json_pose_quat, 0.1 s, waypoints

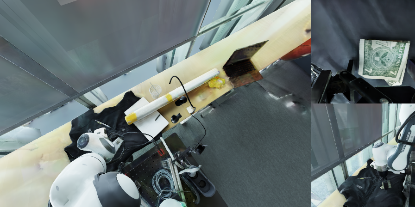R 490 131 26, -12 -12 -99, -50 87 -4, 85. Camera 336 -93 986, 27 -18 -94, -51 -86 2
{"arm": {"position": [0.490, 0.131, 0.026], "rotation": [0.071, 0.256, -0.963, 0.041], "gripper": 0.085}}

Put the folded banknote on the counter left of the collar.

{"arm": {"position": [0.489, 0.133, 0.021], "rotation": [0.082, 0.260, -0.961, 0.035]}}
